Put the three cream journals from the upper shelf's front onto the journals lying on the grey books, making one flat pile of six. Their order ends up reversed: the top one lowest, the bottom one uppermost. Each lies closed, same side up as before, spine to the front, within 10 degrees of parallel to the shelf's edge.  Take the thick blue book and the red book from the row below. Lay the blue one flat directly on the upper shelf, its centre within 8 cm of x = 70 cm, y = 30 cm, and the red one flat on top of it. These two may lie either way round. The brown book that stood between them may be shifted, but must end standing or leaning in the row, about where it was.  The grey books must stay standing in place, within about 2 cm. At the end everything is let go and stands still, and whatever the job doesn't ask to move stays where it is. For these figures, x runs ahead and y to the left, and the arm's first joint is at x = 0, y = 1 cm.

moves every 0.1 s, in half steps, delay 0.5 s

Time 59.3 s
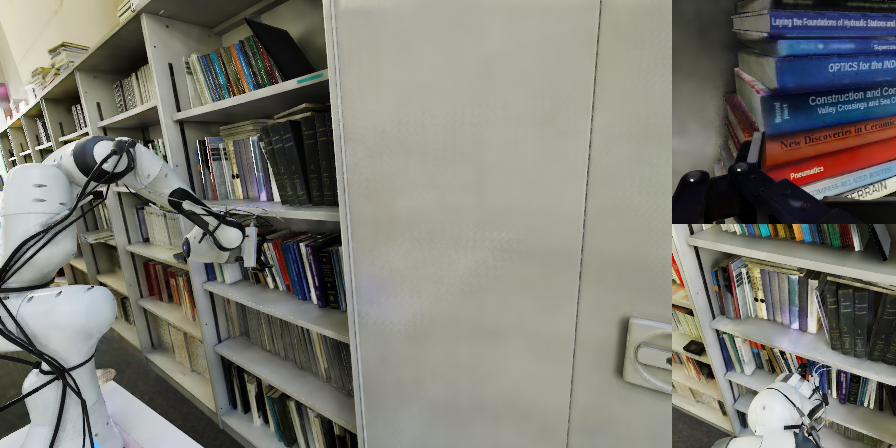C513 R431596556563533570495592461087e357499437

hold
hold
hold
hold
R521500523
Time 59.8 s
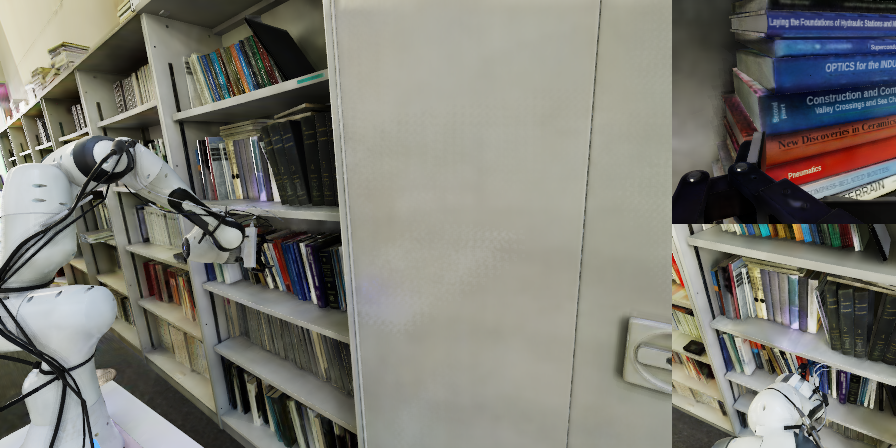C513 R431596556563534570495592461087e357499437

R540502546
R548504556
R560514574496500501500
R562526584493500507500
R557532581493502509500
R550536574492502511500
R532540555492504513500
R518540539492504513500
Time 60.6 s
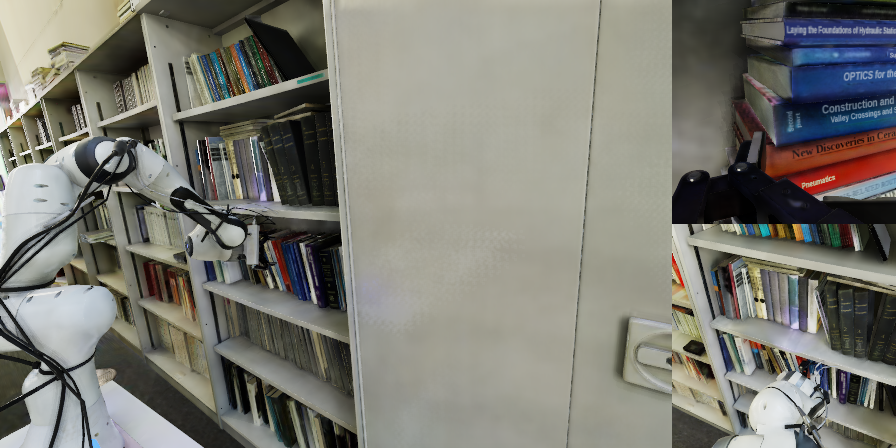C513 R434594559564532570496592462087e358501438

R512538526492504511500
R510536518491502509500
R510536512491502507500
R513536508491502505500
